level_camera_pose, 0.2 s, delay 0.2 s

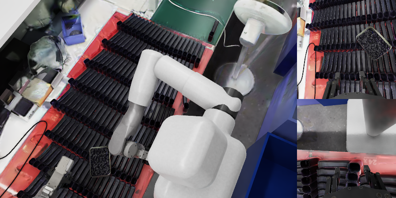R 27 1279 301, 45 89 8, -35 26 -90, 51. L -320 1122 203, 6 79 61, 87 26 -41, 42. Camera 1379, 0 91 41, 100 0 0
R507820325545589508465526410051 L420781301506579561587526459042

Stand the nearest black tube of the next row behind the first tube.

R507827326542590510467526409052
